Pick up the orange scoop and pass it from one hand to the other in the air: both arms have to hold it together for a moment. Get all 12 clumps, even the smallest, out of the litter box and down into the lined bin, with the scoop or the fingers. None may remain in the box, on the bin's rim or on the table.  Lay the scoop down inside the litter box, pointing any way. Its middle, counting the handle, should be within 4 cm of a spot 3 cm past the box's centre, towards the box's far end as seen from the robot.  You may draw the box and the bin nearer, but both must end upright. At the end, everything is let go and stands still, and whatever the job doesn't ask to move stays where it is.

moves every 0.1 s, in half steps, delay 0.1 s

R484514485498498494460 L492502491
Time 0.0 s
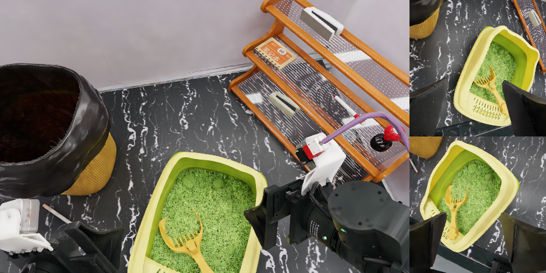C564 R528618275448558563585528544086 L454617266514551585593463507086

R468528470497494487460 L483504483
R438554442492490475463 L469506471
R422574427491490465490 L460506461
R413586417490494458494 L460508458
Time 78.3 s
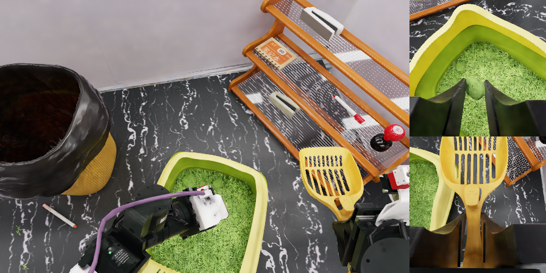C564 R557612265496564576600500505024 L501644284577545544541517411029

L362360528476432500490
L356364531476432500490
L351368527475430498490
L351370525475432498490
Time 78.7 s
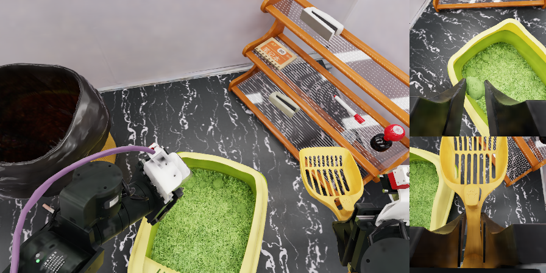C564 R557612265496564576600500505024 L483621292562548562566511426029

L351372522476432497490
L348386527476434497490
L345412536475434498490
L334448548475436498490
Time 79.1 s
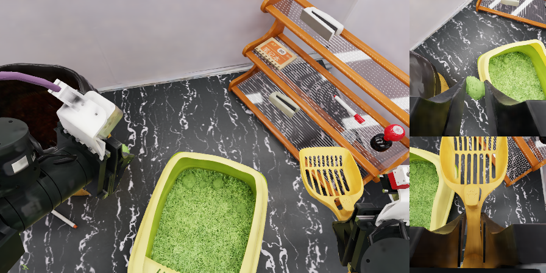C564 R557612265496564576600500505024 L461598299542549576586506449029

L328470556477440499490
L327494567485446498490
L329506576492452497490
L336512580497456497490
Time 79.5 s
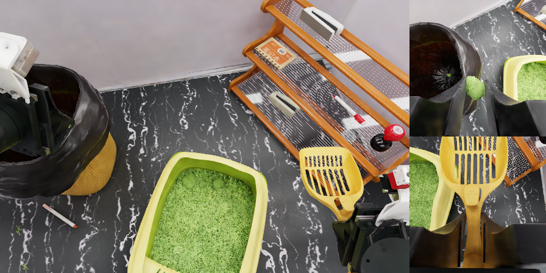C564 R557612265496564576600500505024 L438594310523554581596503471029

L341506586503460497490
L363510581504466499490
L381518570503470497490
L419554547493476498490
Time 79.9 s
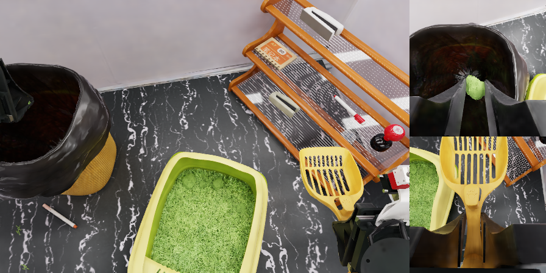C564 R557612265496564576600500505024 L414600324507556583600502490029

L445580535486482499490
L470604521477486501490
L482622519473488503490
L488608516476490503537
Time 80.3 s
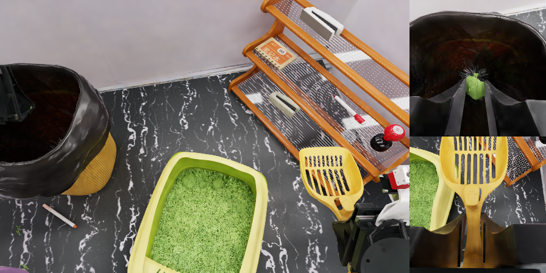C564 R557612265496564576600500505024 L407614328503565576600500496029

L488588513481492503537
L492540512493492504534
L491508511501494504500
L491490511507494505500
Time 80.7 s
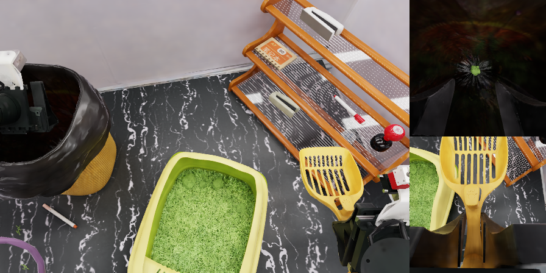C564 R557612265496564576600500505024 L406629328503574567600499498065

L489490509507494505500
L491490508505494503500
L491488505504494505500
L494486505505494503500
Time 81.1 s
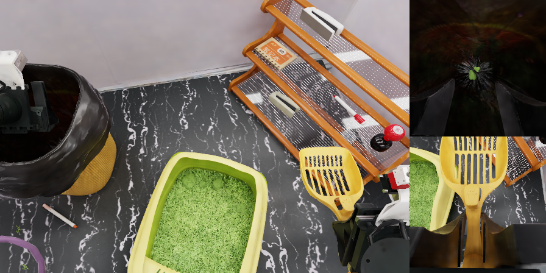C564 R557612265496564576600500505024 L406630329502574568600500498065

L495488504504496502500
L498488504
L500490500
L500492500
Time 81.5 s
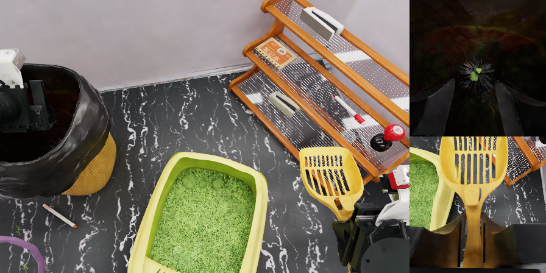C564 R557612265496564576600500505024 L405629330499573568600501500065

L500492500
L500492500
L500492500
L500492500
L500492500
L500492500
L502494499
L502496499
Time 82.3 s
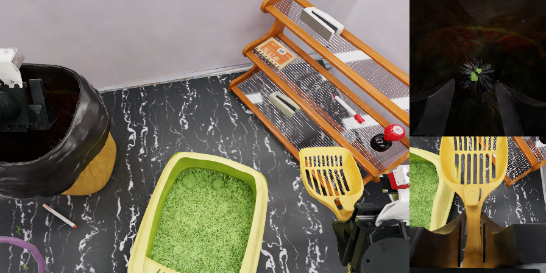C564 R557612265496564576600500505024 L405629330499572569600501500065

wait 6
L500472497506500500500
L499444496513500499500
L496398493524500500500
L495362488531502499500
L503348476534504499500
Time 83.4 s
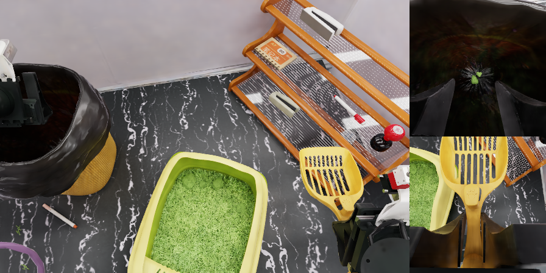C564 R557612265496564576600500505024 L405621331499567574600502500065

L516352467533506498500
L543398443519512497500
L567434433507516496500
L604474419496524495500
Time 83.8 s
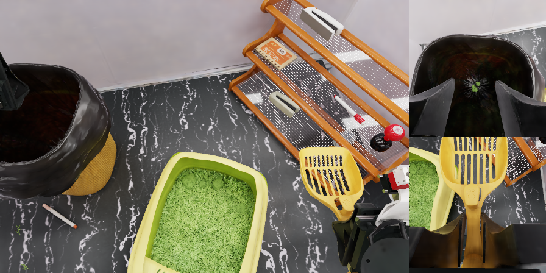C564 R557612265496564576600500505024 L408594326501550587600504496065

L636502409489532496500
L655520404482536497500
L655522404483536499500
L649534409484540500500
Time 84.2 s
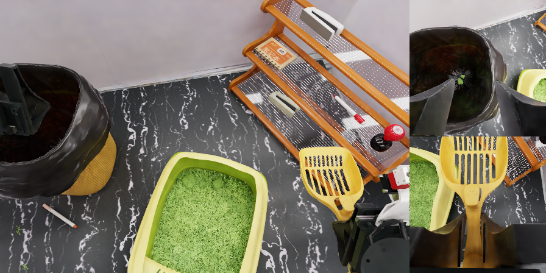C564 R557612265496564576600500505024 L429590313515550585598503481065

L646554414484542500500
L642582428486550502500
L642598447491556502500
L638614469498566501500
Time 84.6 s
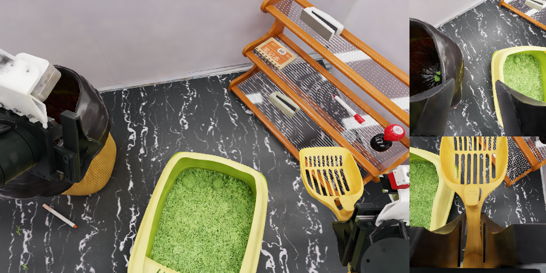C564 R557612265496564576600500505024 L456597296538556574589500454065

L637620486506572500500
L636620497513578499500
L639618497517580495500
L642616498522584494500
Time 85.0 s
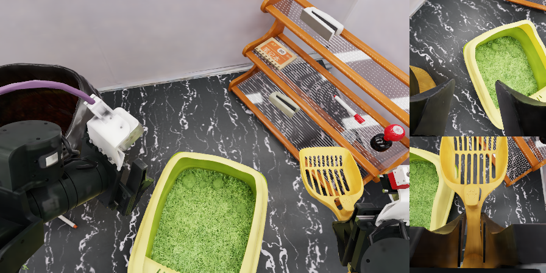C564 R557612265496564576600500505024 L476616291560557556568499427065

L643622496520584493500
L643636499517586495500
L638650496514586495500
L631656491513586497500
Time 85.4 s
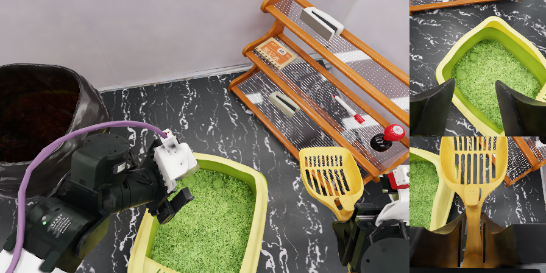C564 R557612265496564576600500505024 L495630289578552535539503408065

L623662485513586494500
L612660482512580495500
L605654483512574492500
L590632487511554491500
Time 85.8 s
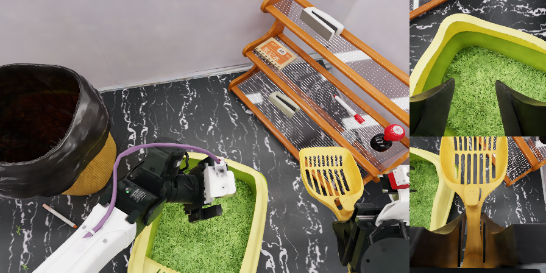C564 R557612265496564576600500505024 L514658287585552501498505400065

L579620487511538491500
L558600487506522492500
L546584489505514493500
L532574491500508494500
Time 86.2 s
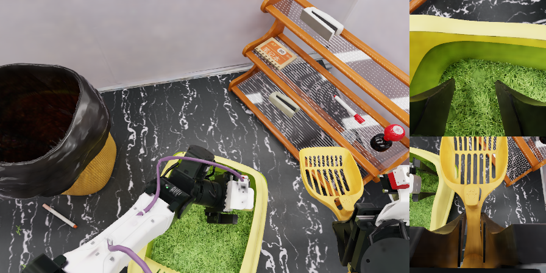C564 R557612265496564576600500505024 L524670286586550492485510402065

L522572489497506497500
L510566484493504501500
L500560479489504502500
L494554478487504503500
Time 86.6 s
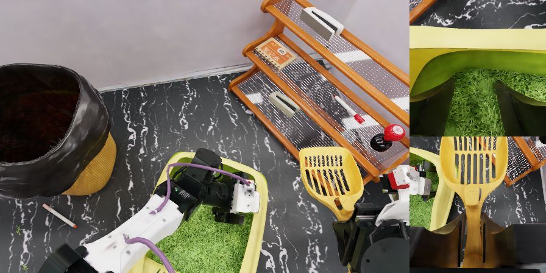C564 R557612265496564576600500505024 L528674288588547493484516403065

L491552478486502505500
L490554474486502505500
L490554474484502506500
L490550477486502505500
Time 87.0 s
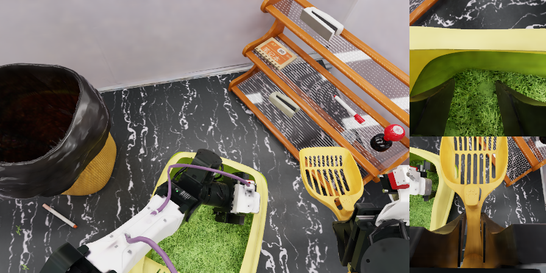C564 R557612265496564576600500505024 L528675287588547493484516403065

L494532484490502504500
L496510490
L499500496
L499500496
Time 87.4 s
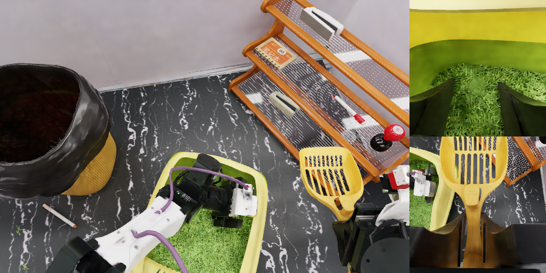C564 R557612265496564576600500505024 L527680285587548490482511402065

hold
hold
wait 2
L499500498500500503460
L499500498498500501460
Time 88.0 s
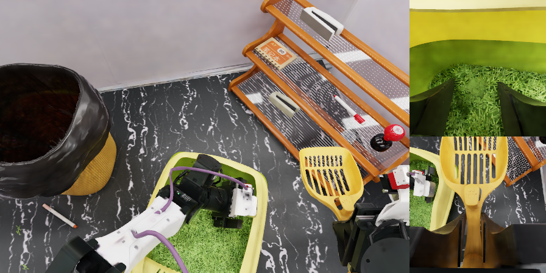C564 R557612265496564576600500505024 L527680285587548489482510402059

L498500501501500502460
L500498503501500502472
L500498503501500502475
L500498503501500502475
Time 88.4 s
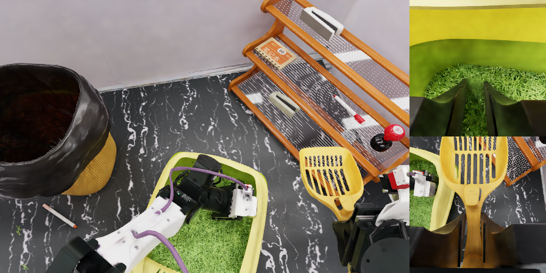C564 R557612265496564576600500505024 L527680284587548489482510402026

L500498503501500502475
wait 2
L500498503
L500498503
L500498503
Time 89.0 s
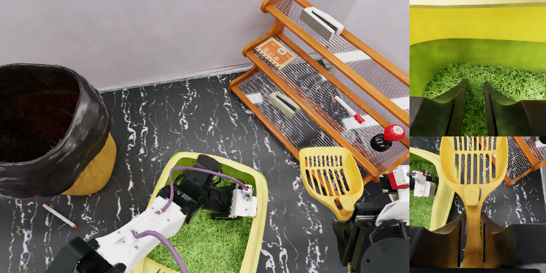C564 R557612265496564576600500505024 L527681284587548489482509402026

L501498504
L501498504
L501498504
L501498504
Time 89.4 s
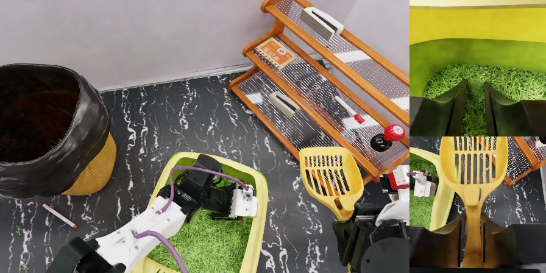C564 R557612265496564576600500505024 L527681284586549488482509402026

L501498504
L501498504
L501498504
L501498504
L501498504
L500498503
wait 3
L490474504
L478450506
L456408507502496499490
L437364507500494497490
L417326515502476496490
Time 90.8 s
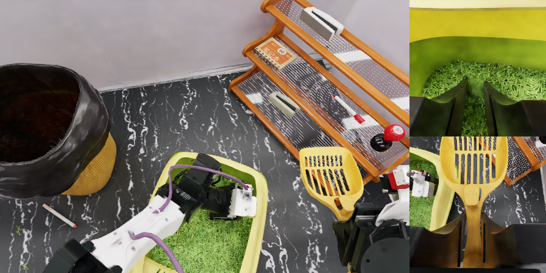C564 R557612265496564576600500505024 L524676284585551489483508402026

L404310515500460494490
L393322509495444497490
L384348498484432500490
L374376499476422503490
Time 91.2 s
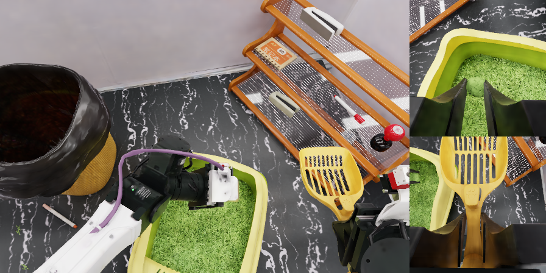C564 R557612265496564576600500505024 L512647289588547508500515401026

L368390504473416503490
L362398510473414503490
L359400512473414503490
L357392516476414500490
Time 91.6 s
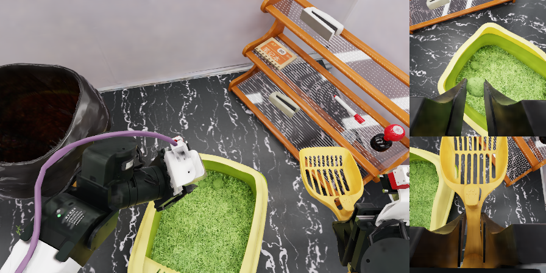C564 R557612265496564576600500505024 L491625291577549540541509409026

L357384519480412499490
L352384516482412497490
L350388515482414497490
L343404521483416496490
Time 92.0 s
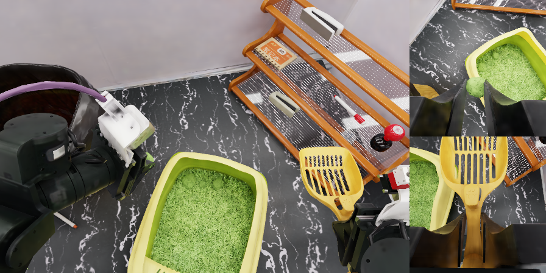C564 R557612265496564576600500505024 L473608297559551563570506429026

L338424531483420496490
L335470555482428497490
L334502572482434497490
L339528583486446496490
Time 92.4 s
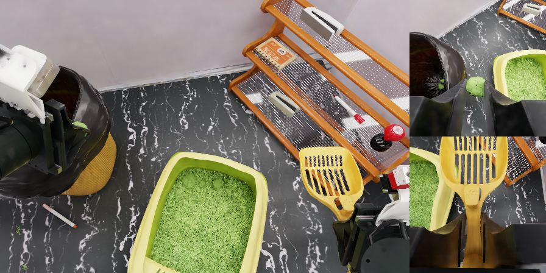C564 R557612265496564576600500505024 L448590303532550580592505460026

L343530588492454494490
L348522591500460494490
L352512596506462495490
L377524587503470495490
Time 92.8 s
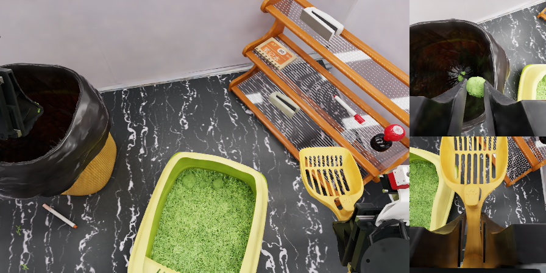C564 R557612265496564576600500505024 L419596318510555583599503486026

L397536577502474496490
L433574557489480496490
L458602543482486497490
L480618531477490499490
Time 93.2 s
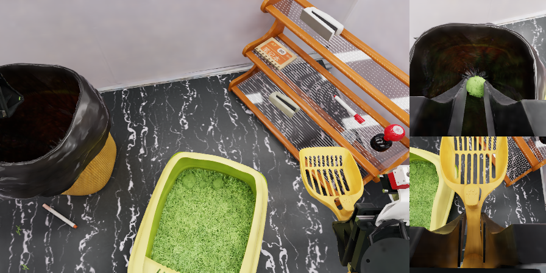C564 R557612265496564576600500505024 L407606327502560580600502496026

L490636525473492497490
L494620524477494499532
L494596524483494499532
L496556522493496501530
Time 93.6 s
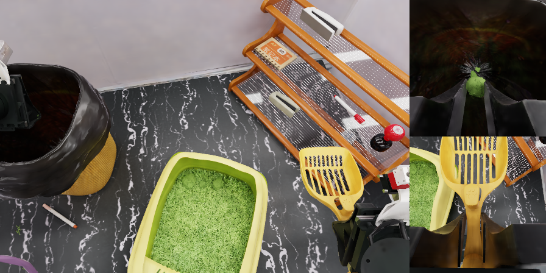C564 R557612265496564576600500505024 L405624327501572570600501498054

L499526520
L499512517
L500512516
L500512516
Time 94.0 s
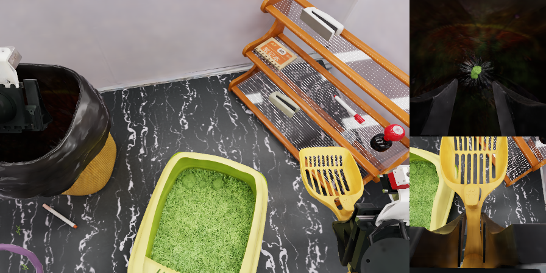C564 R557612265496564576600500505024 L405626328500573569600501499057

L500512516
L501512513
L501510510
L501510504
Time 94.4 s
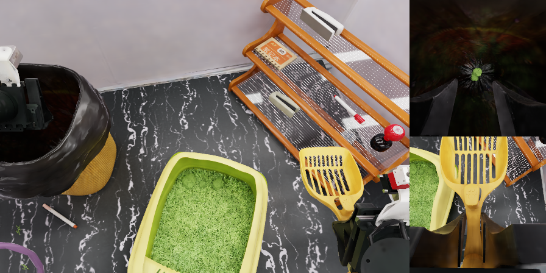C564 R557612265496564576600500505024 L405627329500572570600502499057

L501506502
hold
hold
L502496499
